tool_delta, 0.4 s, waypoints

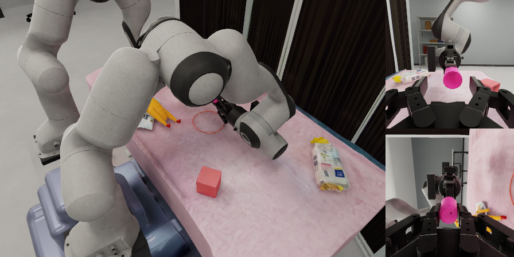R 87 658 830, -57 1 82, 0 100 -1, 26. L 54 660 883, 56 -1 -83, -83 -1 -56, 66. Camera 843, 0 70 71, 100 0 0

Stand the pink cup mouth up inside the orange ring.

R501501501501501499475 L498500515500499501501
